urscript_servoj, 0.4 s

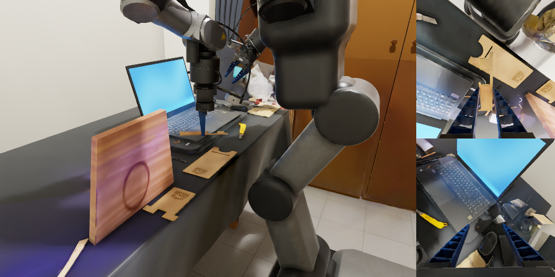R joints 10 -52 -20 -123 109 -71 49, 352 -315 174, 50 36 -79, 75 -64 19, 76. L joints -84 50 -96 -126 -112 -68 -44, 243 114 87, 0 1 -100, -56 83 1, 28. Camera -187 821 402, 46 -80 -38, -87 -50 0
servoj([0.1664, -0.9102, -0.3408, -2.1548, 1.8946, -1.2379, 0.8543]) # right
rq_move(62) # right
servoj([-1.4632, 0.8754, -1.6764, -2.2023, -1.9483, -1.1792, -0.7648]) # left
rq_move(185) # left

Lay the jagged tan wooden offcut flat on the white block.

servoj([0.1699, -1.0183, -0.1739, -2.2880, 1.9717, -1.2486, 0.9030]) # right
rq_move(82) # right
servoj([-1.4511, 1.0279, -1.6444, -2.0985, -1.8377, -1.1275, -0.7121]) # left
rq_move(216) # left
